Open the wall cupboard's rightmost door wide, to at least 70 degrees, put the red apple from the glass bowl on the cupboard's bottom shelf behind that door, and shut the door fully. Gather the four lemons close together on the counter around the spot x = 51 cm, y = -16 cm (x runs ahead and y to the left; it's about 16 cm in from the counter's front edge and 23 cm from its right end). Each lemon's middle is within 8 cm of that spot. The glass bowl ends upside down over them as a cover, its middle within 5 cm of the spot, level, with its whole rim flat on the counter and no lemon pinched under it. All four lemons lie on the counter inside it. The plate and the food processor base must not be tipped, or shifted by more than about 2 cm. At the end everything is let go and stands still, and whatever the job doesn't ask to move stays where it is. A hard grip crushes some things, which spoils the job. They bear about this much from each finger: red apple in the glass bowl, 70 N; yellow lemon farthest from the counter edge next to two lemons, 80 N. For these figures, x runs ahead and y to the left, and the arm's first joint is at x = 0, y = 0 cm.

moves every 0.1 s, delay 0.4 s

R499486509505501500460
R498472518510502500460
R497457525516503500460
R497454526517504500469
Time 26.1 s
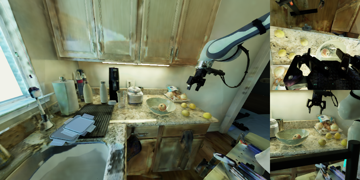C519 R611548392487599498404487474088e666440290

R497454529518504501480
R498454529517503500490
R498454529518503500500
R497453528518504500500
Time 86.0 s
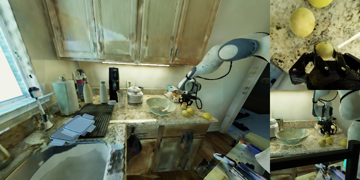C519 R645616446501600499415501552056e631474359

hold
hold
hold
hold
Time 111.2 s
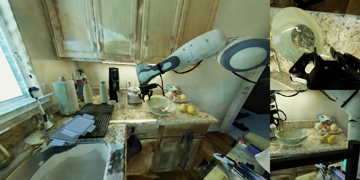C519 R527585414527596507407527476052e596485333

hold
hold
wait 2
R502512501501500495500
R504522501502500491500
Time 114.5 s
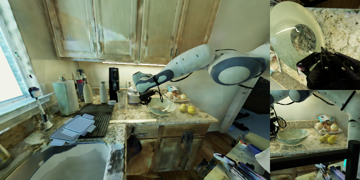C519 R531600414538592510411540477005e592497335

hold
R505491501498500507495
R510481503497500513495
R518472503495500519495
R521470502494500519495
R522472502495500519495
R523471502495500519495
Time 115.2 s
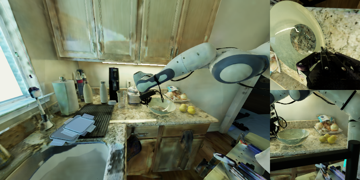C519 R531598415533594509409535477005e594493334

R525468503495499519495
R526464504495499519495
R526462505495500520495
R525461504495500520495
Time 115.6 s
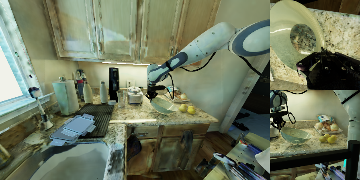C519 R539587417507600502403507476005e607471334

R527461504496500520495
R527461505496500520495
R527465505496500519495
R526469505496500518495
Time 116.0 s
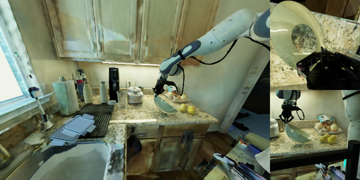C519 R551574420480598495405479477005e623458334

R524473505497501517495
R524473505498501518495
R525472504498500517495
R526471504498500517495
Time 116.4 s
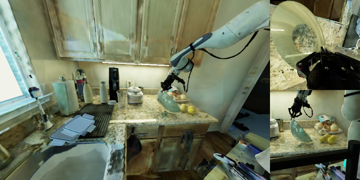C519 R564563422456589489413454481005e637450333

R526473504497500517495
R526474504498500518495
R527476505498500517495
R527476505498501517495
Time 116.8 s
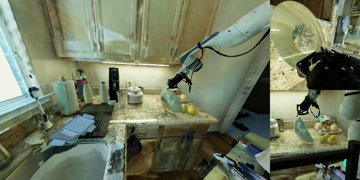C519 R576556424437577487425436485005e644448332

R528477505498500517495
R529478505499500518495
R530481506499500517495
R529482506499500517495
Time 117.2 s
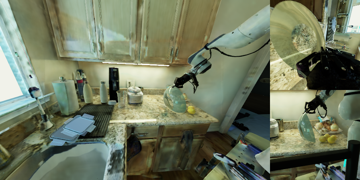C519 R589551426423561485439421490005e650448334

R529484506499500517495
R530484506499500518495
R531487507499499518495
R531489506499499517495
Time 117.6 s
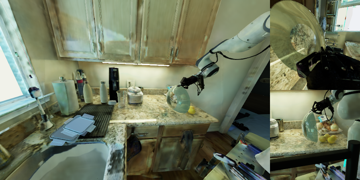C519 R603548428411544485457410494005e654451340

R530493507499499517495e521523527
R531496506500499516495e524526526
R531501506500499517495
R530505507499499516495
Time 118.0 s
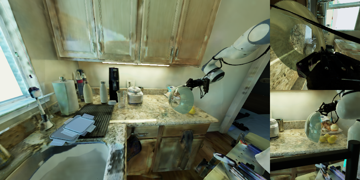C519 R617548429404524485476403498005e659457350

R525507507499499514495
R520508505500499511495
R515508504501499508495
R511508504501499506495
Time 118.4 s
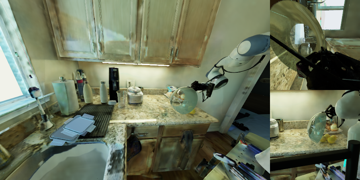C519 R630551431401503485497400501005e667468361

R506505503501499503495
R505504503501499503495
R504502502501499503495
R506503503501499503495
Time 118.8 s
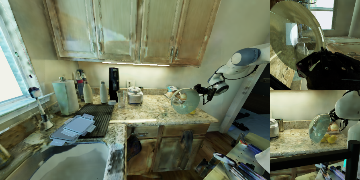C519 R639554433402488485512401503005e674480369

R506503502501500503495
R505503502501499502495
R505503503501499503495
R506504503
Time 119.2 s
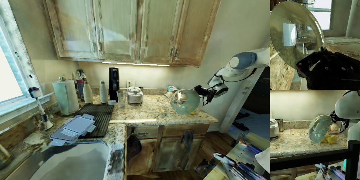C519 R641557434403484484516401504005e676484371

R504503502
hold
R498499501
R498499501
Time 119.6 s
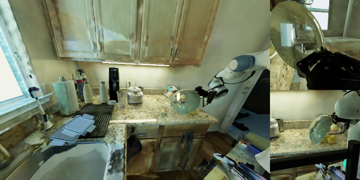C519 R644558434403480484520402504005e678488372

hold
hold
hold
hold
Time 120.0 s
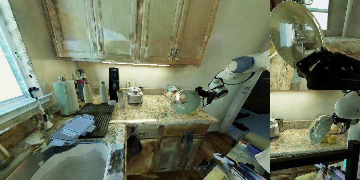C519 R644559434403479484520402504005e679490373

R514507502500501499516
R527514504500502496516
R530516504500502496515
R525510503501504497514
R521512505501506495508
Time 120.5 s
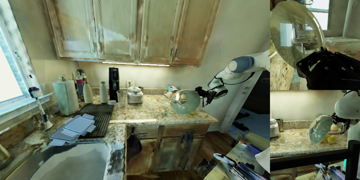C519 R644559435403480484520402503005e679490373

R524518507500511491518
R524519506500514491511
R518518507500516490521
R513516507499516490512
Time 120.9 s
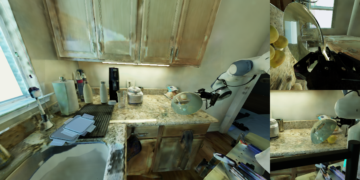C519 R655568437401489489511401502026e683493373

R509517509498517490527
R508518509498517491517
R506520510498516491535
R503521511497515490526
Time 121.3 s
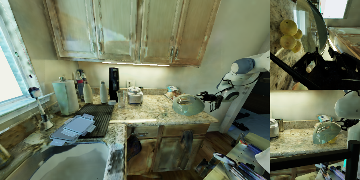C519 R665579439401505509495400501046e683489372

R503524511496514490516
R504525510496514491507e492492497
R505517507498510495500e498496498
R503510505499507498500
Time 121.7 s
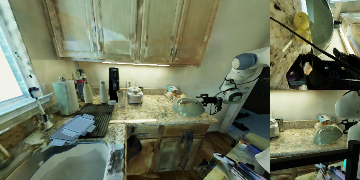C519 R668591443407523530479403508076e678483370

R502506506499506499500
R502510506498507498500
R500510506498506498500
R503503507498508498500
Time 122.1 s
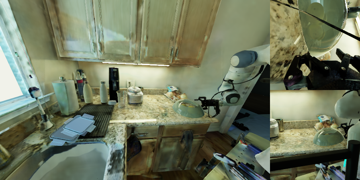C519 R670602445417537542467407517088e674480369

R506498509497510496500
R508495508497510496500
R508495506497508496500
R508495506498505498500
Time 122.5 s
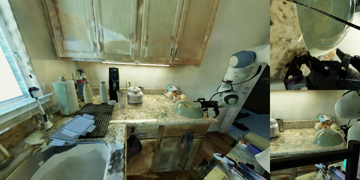C519 R672608446423543547464410523088e672480370

R507495505498503499500
R505494505499502500500
R505498503
R504498502499501500500
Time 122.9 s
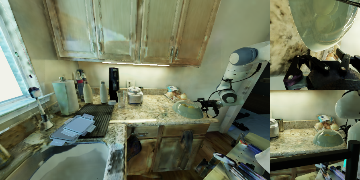C519 R675609448432551553459414531088e669477368

R506498503498501500500
R505498503
R501498503
R499499501
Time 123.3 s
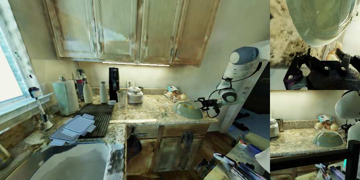C519 R678609449435554553458416534088e668476368

R499498501
R499497502
R499497502
R500498501
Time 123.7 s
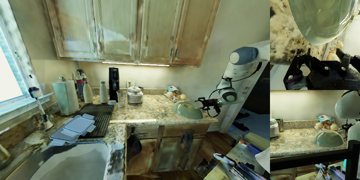C519 R680609450436556553457417535088e668476368

hold
hold
hold
hold
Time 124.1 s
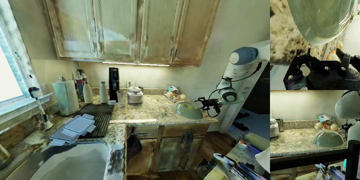C519 R679608450435555553458417535088e668476368

R510489499
R521478497
R528461494
R526454492
R519451492
R515451493
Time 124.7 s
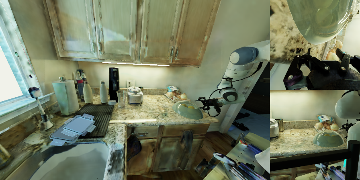C519 R682606450436555553458416535088e669475367

R511457493
R510464493
R505483495
R501496498
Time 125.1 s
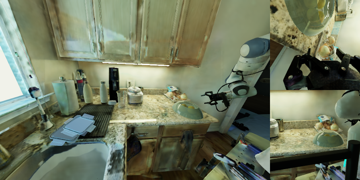C519 R692587448435554554459416535088e672466359

R498504499
R499502500
hold
hold
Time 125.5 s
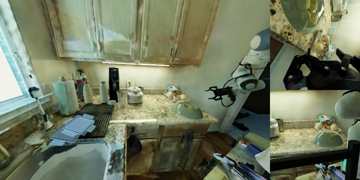C519 R696574447435554554459416535088e672459352

hold
hold
hold
hold
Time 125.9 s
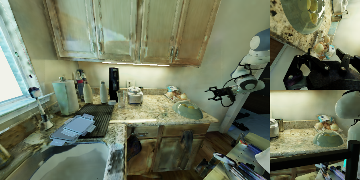C519 R696575447435555553458416535088e672459352

hold
hold
hold
hold
